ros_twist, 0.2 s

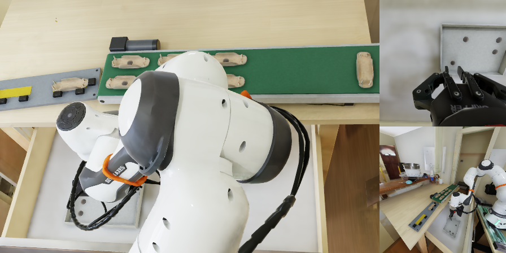R 448 79 -160, 0 -2 -100, 26 97 -2, 31. Camera -48 -193 848, 52 6 -85, -17 -97 -17

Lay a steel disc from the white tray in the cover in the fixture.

twist: {linear: {x: 0.003, y: 0.001, z: -0.032}, angular: {x: 0.00, y: 0.00, z: 0.00}}
gripper: {position: 0.031}
